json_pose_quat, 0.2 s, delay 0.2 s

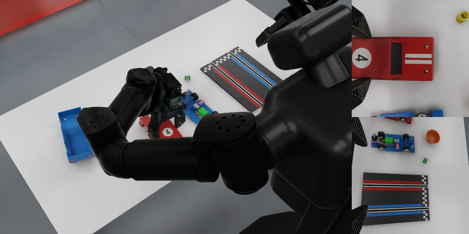R 383 -257 255, 37 21 -91, 8 -98 -19, 96. L 406 115 52, 3 0 -100, -5 -100 0, 64. Camera -280 566 1170, 51 -36 -78, -59 -81 -1
{"right": {"position": [0.383, -0.257, 0.255], "rotation": [0.102, -0.976, -0.022, -0.190], "gripper": 0.096}, "left": {"position": [0.406, 0.115, 0.052], "rotation": [0.002, -1.000, 0.027, -0.013], "gripper": 0.064}}

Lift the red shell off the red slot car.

{"right": {"rotation": [0.102, -0.976, -0.023, -0.190]}, "left": {"position": [0.409, 0.121, 0.117], "rotation": [0.002, -1.000, 0.020, -0.014], "gripper": 0.052}}
